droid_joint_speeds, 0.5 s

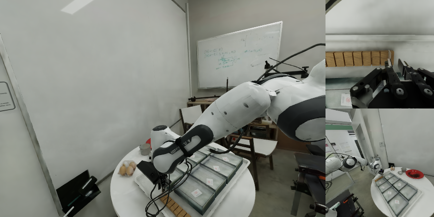R joints 23 79 -21 -57 30 136 105, 751 137 66, 7 2 -100, 96 -28 6, 21. Camera 400 572 628, 55 -80 -24, -83 -55 -9

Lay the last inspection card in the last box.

[0.00, 0.00, 0.00, 0.00, 0.00, 0.00, 0.00, 0.76]
